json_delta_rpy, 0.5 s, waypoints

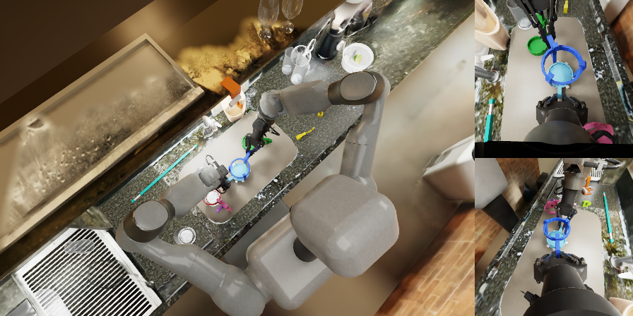R 392 -133 78, -19 49 -85, 93 36 0, 12. L 369 2 14, 0 -34 -94, -100 1 0, 14. Camera 132 133 1272, 23 -18 -96, -62 -79 0

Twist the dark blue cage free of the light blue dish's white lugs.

{"right": {"position": {"x": 4.0, "y": -0.1, "z": -8.2}, "rotation": {"roll": 1.0, "pitch": 0.9, "yaw": 0.7}, "grip": 0.00}, "left": {"position": {"x": 0.4, "y": -1.5, "z": 0.3}, "rotation": {"roll": -0.4, "pitch": 0.0, "yaw": -0.2}, "grip": 0.00}}
